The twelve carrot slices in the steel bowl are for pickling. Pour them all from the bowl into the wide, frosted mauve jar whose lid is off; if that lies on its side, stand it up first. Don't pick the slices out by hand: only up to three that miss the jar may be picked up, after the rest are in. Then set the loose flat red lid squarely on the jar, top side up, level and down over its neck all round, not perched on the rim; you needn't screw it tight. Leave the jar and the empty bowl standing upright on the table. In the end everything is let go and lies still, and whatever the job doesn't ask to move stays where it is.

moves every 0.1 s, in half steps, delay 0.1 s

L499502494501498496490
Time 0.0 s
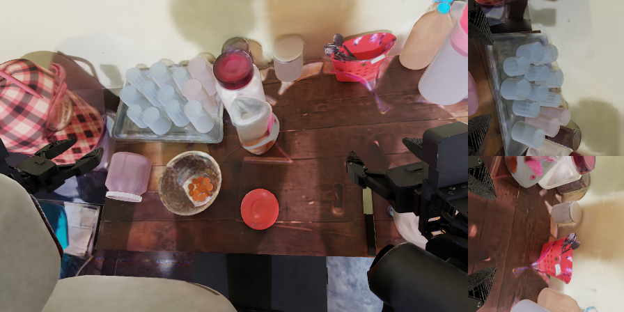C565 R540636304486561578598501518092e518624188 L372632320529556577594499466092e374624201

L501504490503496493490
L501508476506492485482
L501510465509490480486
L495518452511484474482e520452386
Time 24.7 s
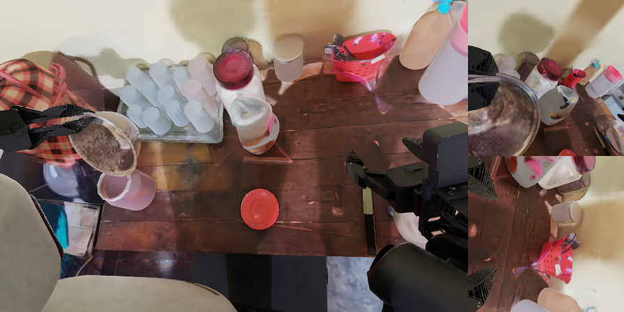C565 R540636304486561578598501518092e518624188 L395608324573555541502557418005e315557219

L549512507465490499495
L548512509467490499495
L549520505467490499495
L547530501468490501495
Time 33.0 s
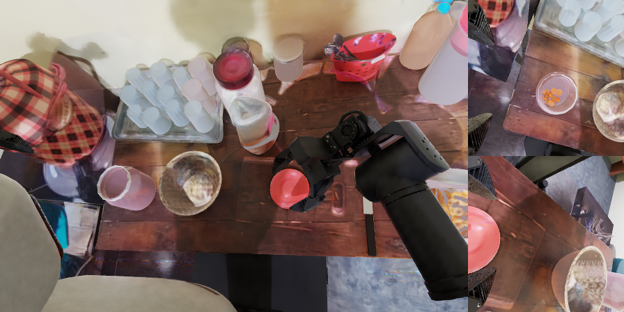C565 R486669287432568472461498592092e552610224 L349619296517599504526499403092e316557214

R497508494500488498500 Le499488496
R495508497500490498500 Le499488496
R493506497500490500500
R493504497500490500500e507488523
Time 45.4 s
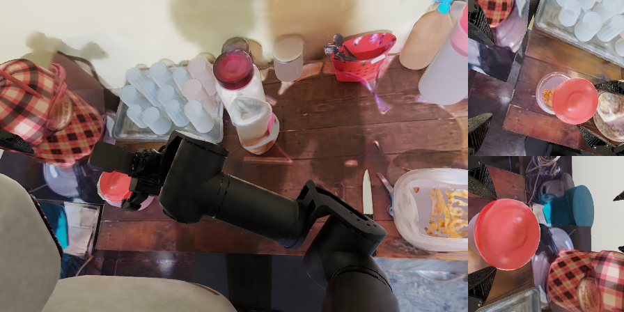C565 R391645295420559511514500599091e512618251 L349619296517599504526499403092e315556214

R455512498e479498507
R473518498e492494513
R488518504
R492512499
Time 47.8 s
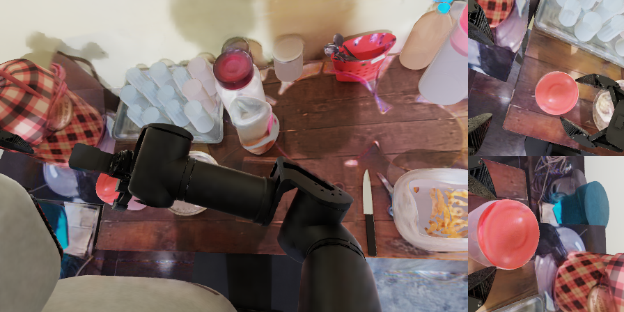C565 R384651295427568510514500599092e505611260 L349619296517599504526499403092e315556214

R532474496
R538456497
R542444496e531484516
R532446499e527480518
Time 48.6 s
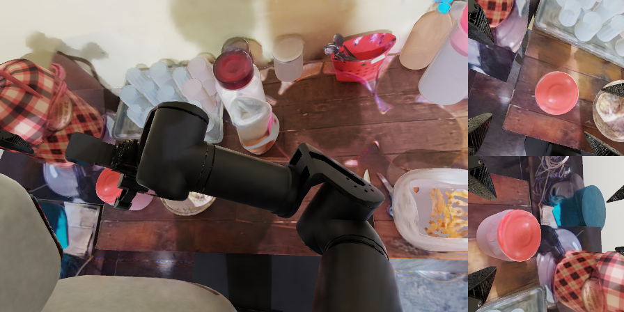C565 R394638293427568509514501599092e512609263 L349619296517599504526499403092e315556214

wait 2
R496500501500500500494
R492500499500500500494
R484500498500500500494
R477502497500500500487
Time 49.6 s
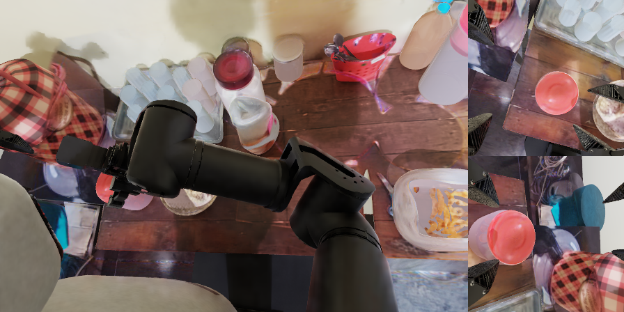C565 R389639293427568510514500599073e509606266 L349619296517599504526499403092e315556214

R475508497500500500487
R480516499500500500487e494488513
R482522499500500500487e500486512
R491532505502500498487
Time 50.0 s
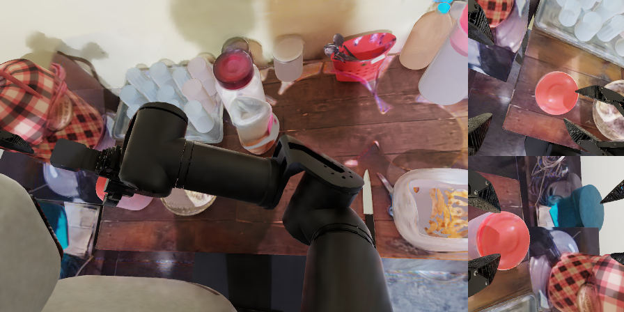C565 R384641292427568510514501599056e507605267 L349619296517599504526499403092e315556214

R496528503500500498487
R500520500500500500487
R500514500500500500487
R502516498500500498487
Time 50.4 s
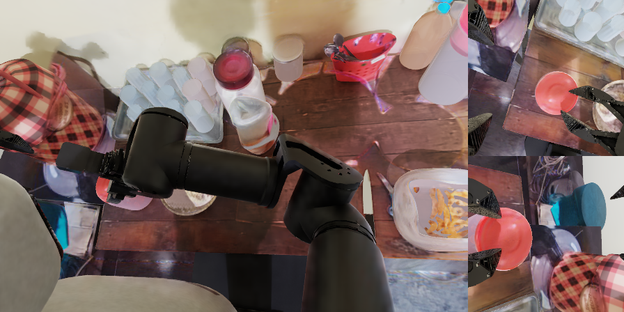C565 R384645293427568510514500599040e507605267 L349619296517599504526499403092e315556214

R500510498500500500487e507490509
R500504498498500500487e508488511
R507490505500500498487
R507476503500500498487
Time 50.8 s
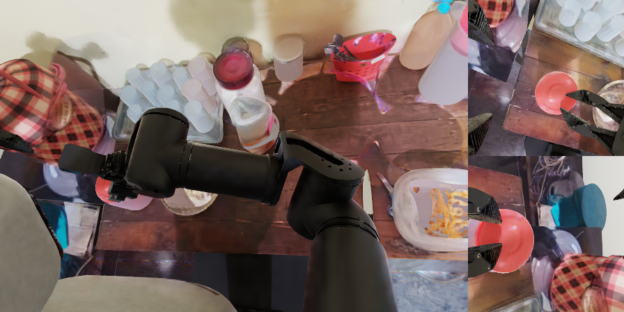C565 R384645292428568510514501599024e508603269 L349619296517599504526499403092e315556214

R519470503502500500536
R527474504502500502540
R531484506500502500533
R525488505500500500515
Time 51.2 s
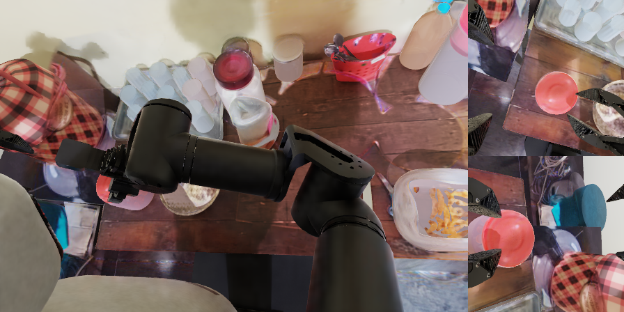C565 R389641293428568510514501599056e511602269 L349619296517599504526499403092e315556214

R515490504500500502505e521486509
R515494504e521484509
R515498504
R512496502
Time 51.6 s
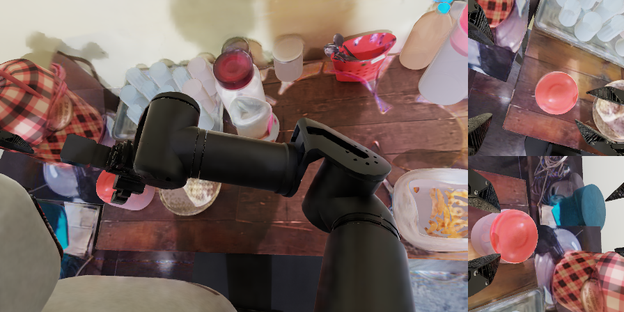C565 R391639293427568510514501599060e514600270 L349619296517599504526499403092e315556214

R510496501
R510496503
R510498503
R510496503
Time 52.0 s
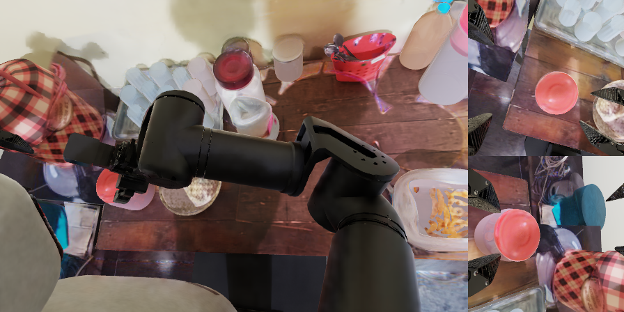C565 R394638293427568510514500599060e517600270 L349619296517599504526499403092e315556214

R508498501e511486509
R504500501e509486509
R503502504
hold
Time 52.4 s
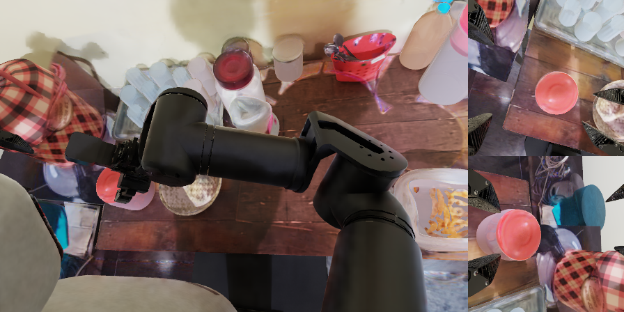C565 R394638293427568510514501599060e518598271 L349619296517599504526499403092e315556214

hold
hold
hold
hold
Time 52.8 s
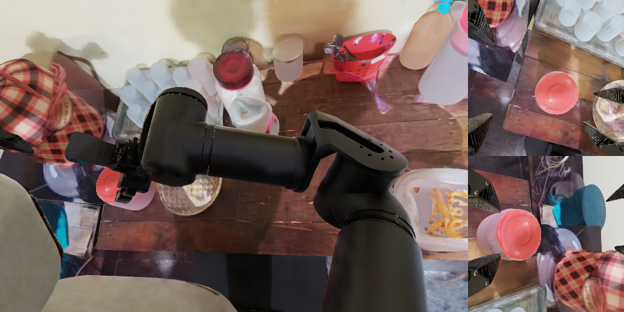C565 R395638293427568510514501599060e518598271 L349619296517599504526499403092e315556214

hold
hold
hold
hold
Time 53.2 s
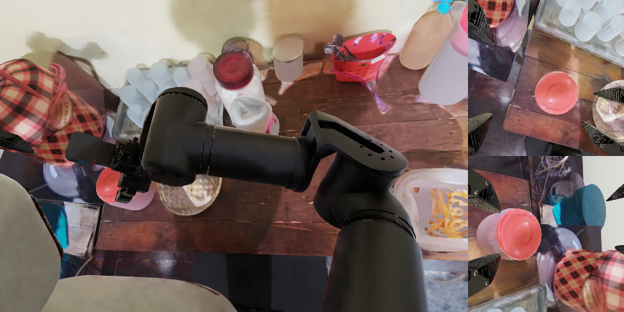C565 R395638294427568510514501599060e518598271 L349619296517599504526499403092e315556214

hold
hold
hold
hold
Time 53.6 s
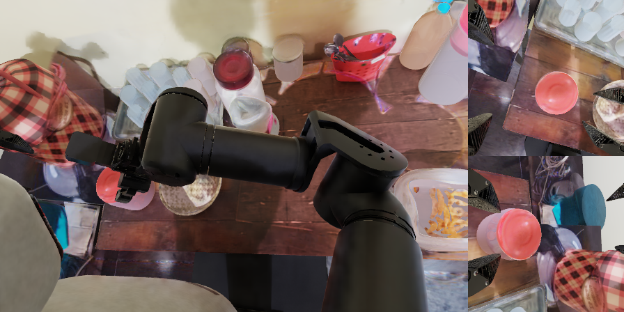C565 R395638294427568510514501599060e518598271 L349619296517599504526499403092e315556214

done
